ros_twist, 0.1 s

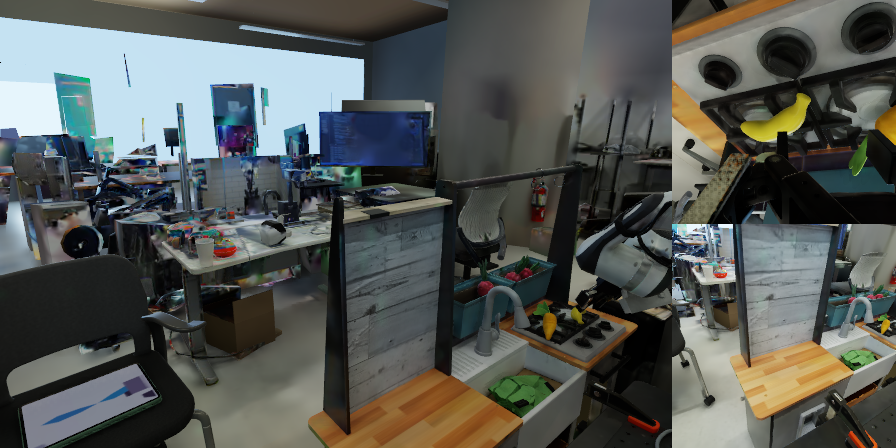R 569 -592 118, 47 -28 -84, 33 93 -13, 58. Camera 115 603 636, 81 -53 -25, -54 -84 0

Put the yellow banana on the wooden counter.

twist: {linear: {x: 0.009, y: -0.024, z: 0.002}, angular: {x: -0.03, y: -0.25, z: -0.29}}
gripper: {position: 0.058}
